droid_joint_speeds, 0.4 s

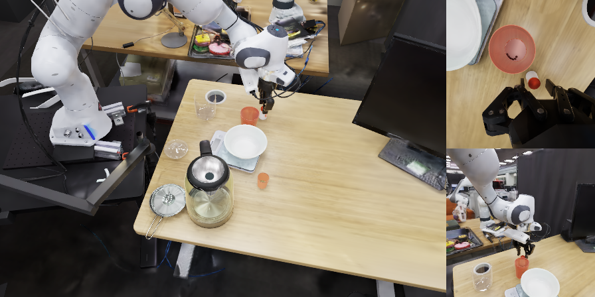R joints 1 43 1 -97 1 139 -2, 668 18 61, -2 0 -100, -3 100 0, 53. Camera 382 -863 974, 8 60 -79, 99 -13 1

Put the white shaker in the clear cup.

[0.00, 0.00, 0.00, 0.00, 0.00, 0.00, 0.00, 0.40]
